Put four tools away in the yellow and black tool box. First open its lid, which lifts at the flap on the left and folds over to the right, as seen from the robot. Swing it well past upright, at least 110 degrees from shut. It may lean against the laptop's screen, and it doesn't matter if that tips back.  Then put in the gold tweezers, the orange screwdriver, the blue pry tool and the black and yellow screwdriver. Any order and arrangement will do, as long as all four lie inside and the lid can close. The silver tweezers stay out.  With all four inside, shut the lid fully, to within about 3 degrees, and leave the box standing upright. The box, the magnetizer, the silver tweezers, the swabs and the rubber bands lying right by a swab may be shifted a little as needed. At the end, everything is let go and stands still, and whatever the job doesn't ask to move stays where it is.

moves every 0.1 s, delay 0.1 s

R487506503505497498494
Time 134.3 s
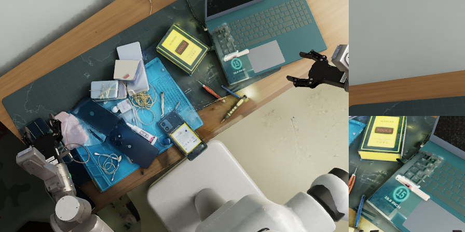C583 R584721311431559541551500586070e645712211 L405721273456528585589499546071e472746159

R474513505510495496494
R456521506515491494486
R446525508519490493489e499504507
R440527506519488493485e502501514
R439528505519487493490
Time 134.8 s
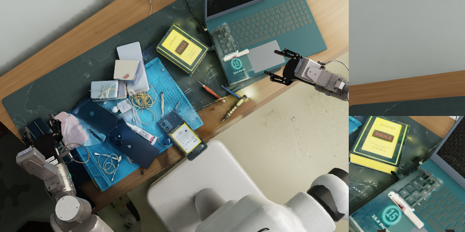C583 R564731317432555549537468587053e645714216 L405721273456528585589499546071e472746159

R439528505519487493493
R440528505519488493500
R441528506518488492500
R442528506518488492500
R453522505515490494500
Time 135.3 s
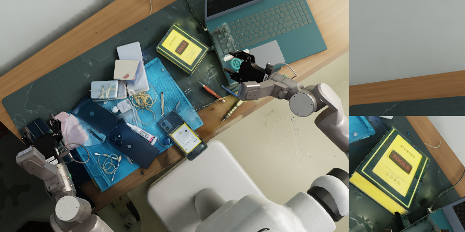C583 R536745322429546554514434574047e645715232 L405721273456528585589499546071e472746159

R465517503511493496500
R482507502506496498500
R493502500
hold
hold
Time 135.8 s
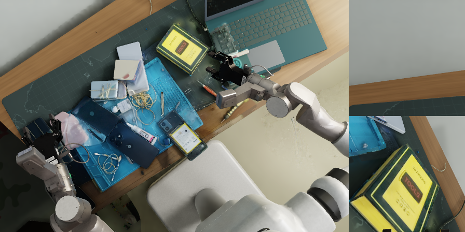C583 R527749323428543554507427568047e643716244 L405721273456528585589499546071e472746159

hold
R498504501505497496500
R496507501511494491500
R494509501514491489500
R493509501516489488500
R494510502517490487500
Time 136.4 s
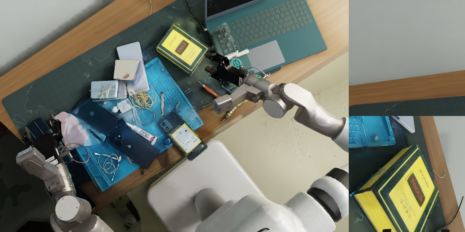C583 R525752323428543554488416552047e643713249 L405721273456528585589499546071e472746159

R494510501517490487500
R494509501513491490500
R494507501510493492500
R491507505508496494500
R489508507506497496500
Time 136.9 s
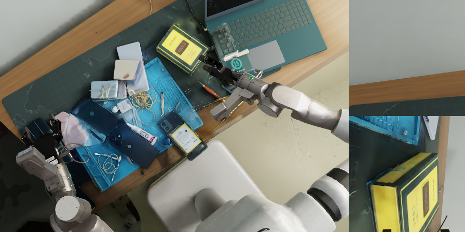C583 R522756324428544554466410529047e642709256 L405721273456528585589499546071e472746159

R491504507503499499500
R493501505
R495498504
R496496503
R497494503498501502500
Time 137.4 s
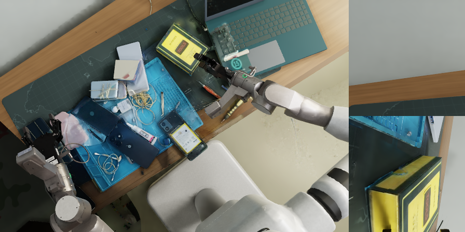C583 R519757327428544554465410526047e639712258 L405721273456528585589499546071e472746159

R498494502496502504500
R500491503495504507500
R501491503493505510500
R502490504491507512500
R504490505490507513500
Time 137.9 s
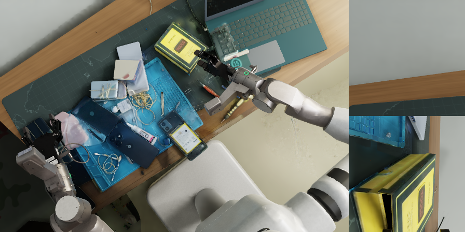C583 R519753328426539555482410540047e638715254 L405721273456528585589499546071e472746159

R503488503489508514500
R502487501488508515500
R502487502488507515500
R504488505488507515500
R506489508486508515500
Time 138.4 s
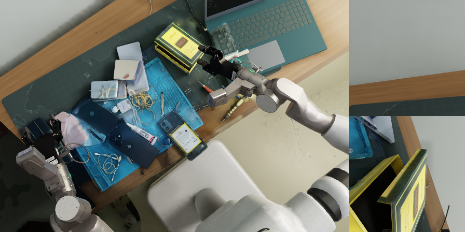C583 R520747329424533556508419558047e637721248 L405721273456528585589499546071e472746159

R507490508485508515500
R507491510485508515491
R507492510484508516491
R508492512482508517489
R509492513481508518494
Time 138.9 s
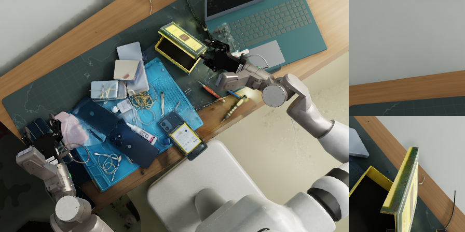C583 R522743333423528557536446576037e633728241 L405721273456528585589499546071e472746159

R509492516480508519491
R509494517479508519494
R509496519478507518489
R509499520476505518492
R509503522474505518492
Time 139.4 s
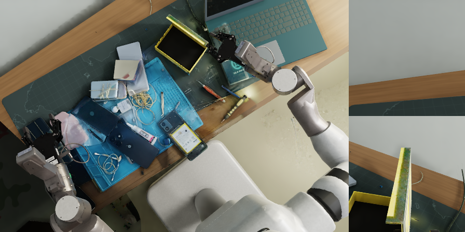C583 R526742340420525555555494583023e625735238 L405721273456528585589499546071e472746159

R510506523473505518495
R511514518474502513504
R512521515475500507500
R511517511482499503515
R509509508488498502512
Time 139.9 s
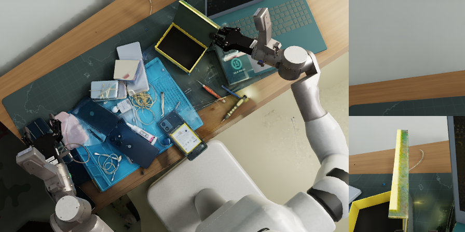C583 R531750347416532544554541573028e618738244 L405721273456528585589499546071e472746159

R506507505490498501518
R505508504491499500513
R503507502493499500515
R502507501493499500509
R504504498496499501505
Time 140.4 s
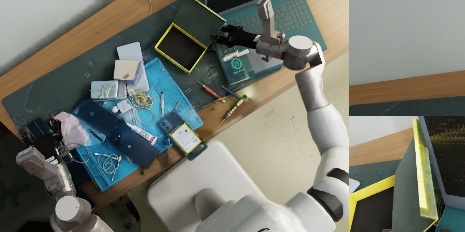C583 R533754349415538537552552568051e618736248 L405721273456528585589499546071e472746159

R507500496
R513500494
R516500492
R511500495
R504501498
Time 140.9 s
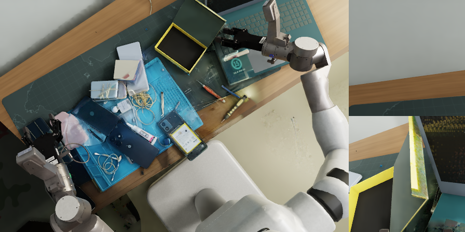C583 R538754346414537536552553567052e621735247 L405721273456528585589499546071e472746159

R501499499
hold
hold
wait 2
R497498489495494498492
R493496479490488496492
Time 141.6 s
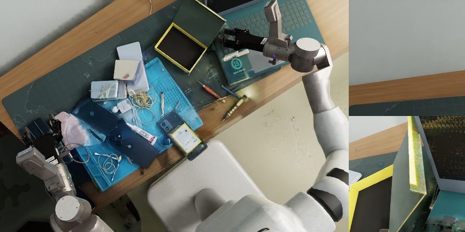C583 R538754344414539532550555567050e622732249 L405721273456528585589499546071e472746159

R488493469488479490494
R485493461486473485500
R488493467491475483500
R490495474496478482500e508451548
R492497479500481484500e503454541
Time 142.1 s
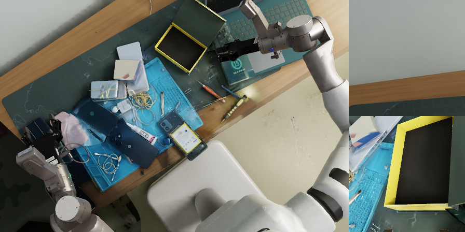C583 R531751326422561488535559573045e627718267 L405721273456528585589499546071e472746159

R495498482502482485500
R496498483504483486500
R495496485505484487500
R495495484507484488500
R495495484508484488500
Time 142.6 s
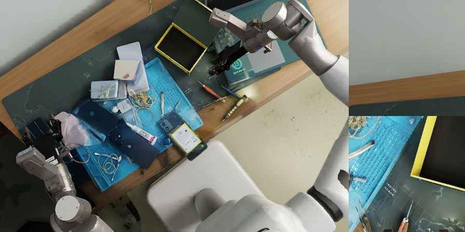C583 R530752316446579472524547585045e624702281 L405721273456528585589499546071e472746159

R496495485508485489500e490475517
R497495486508485490500e490475516
R500496488510485491500
R499496486510485491500
R499496483510484491500
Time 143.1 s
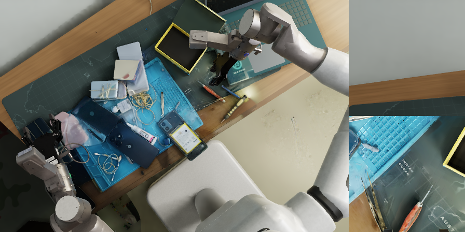C583 R529751308470591472507531595045e619692288 L405721273456528585589499546071e472746159

R500495485511484491500
R500495484511484492500
R501496485512484492500
R502496486513484493500
R503495486512484494500
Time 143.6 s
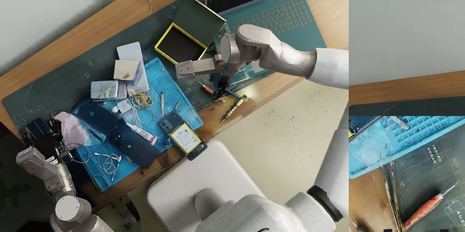C583 R530750299490598485484513598045e615680293 L405721273456528585589499546071e472746159

R503495487511486494500
R503496487510487495500e489469504
R503496493509490496500
R502497494506492497500
R501498497503496499500
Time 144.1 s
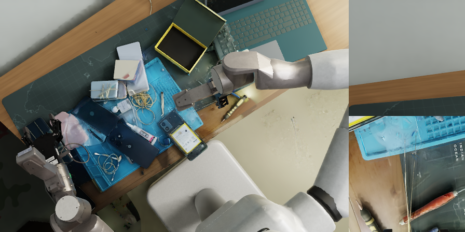C583 R532749294500600499465501594045e611669294 L405721273456528585589499546071e472746159

hold
hold
hold
hold
R495513498502501497489
R490526496502502495489
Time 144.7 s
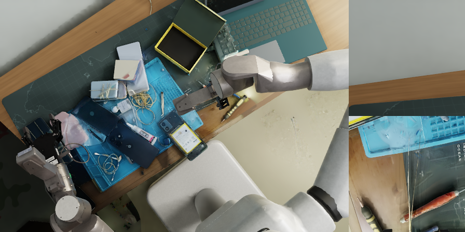C583 R531750292500600499465501594041e607667295 L405721273456528585589499546071e472746159

R491533498504501492483
R491536497503502493489e457495507
R496533497501501495492
R500529498
R501521499500500499489
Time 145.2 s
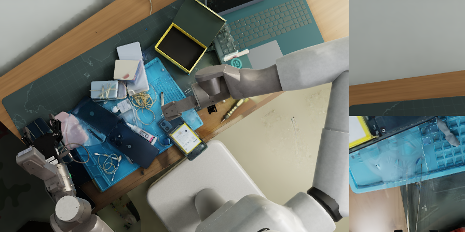C583 R527767292508600503468500595022e592663298 L405721273456528585589499546071e472746159

R501514498500500499490e491496500
R500507499500500500490e491489499
R501502503501499500495
R500501502500500500487
R500501500500500500488
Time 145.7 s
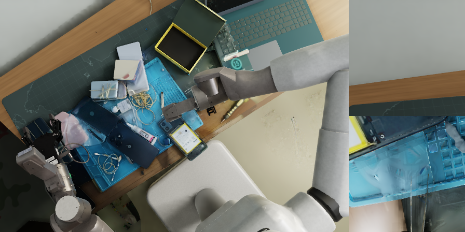C583 R527769291508600503468500595010e590663298 L405721273456528585589499546071e472746159

R500501500500500500491e495492499
R501501499500500500491e495492499
R502501501500499499491
hold
hold
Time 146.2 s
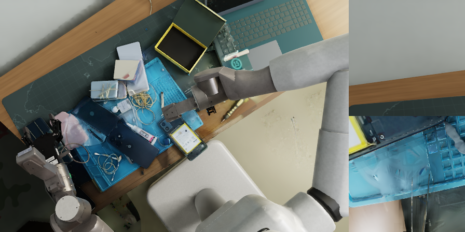C583 R527769291508600503467500594010e589661298 L405721273456528585589499546071e472746159

hold
hold
hold
R500484501500499500491
R499468503500497500491
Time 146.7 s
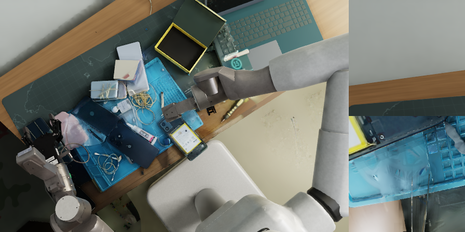C583 R528768291509600502467501594010e589658297 L405721273456528585589499546071e472746159

R493458510501492501491
R491457515502488501491
R487470524503478501491
R484483532503469501491
R484493539502462499491e493500500
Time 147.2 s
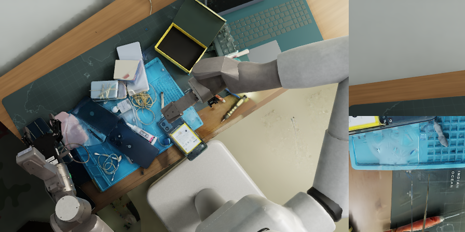C583 R523753299506600506438500578010e588647294 L405721273456528585589499546071e472746159

R481496543503457499491e498515507
R479501541501456500491
R480501540501455500491
R481500543502456499491e495522508
R481500543502456499491e494528510
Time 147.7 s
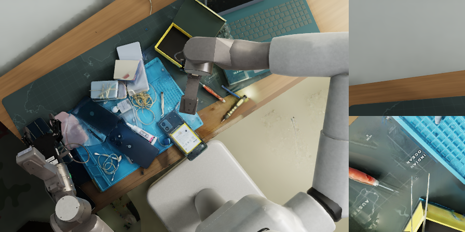C583 R513753320500599513400500505010e583651295 L405721273456528585589499546071e472746159

R479504540500458500491
R480505539500459500491
R483506532501469500491e482524504
R487508526501479500491e485525504
R491506511499490500491
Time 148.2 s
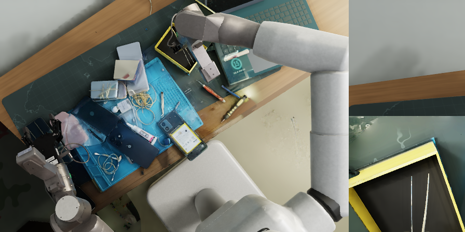C583 R505756338492599512418500443010e578661298 L405721273456528585589499546071e472746159

R497502503
R498498500
R499498500
R499498500
R499497500
R499498500
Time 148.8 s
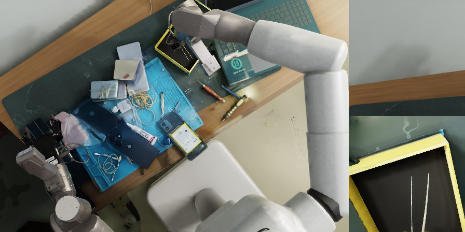C583 R505756339493599511418500442010e575664298 L405721273456528585589499546071e472746159

R499498500
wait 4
R500509500
R501519500
R504521498
R506517497498500499491
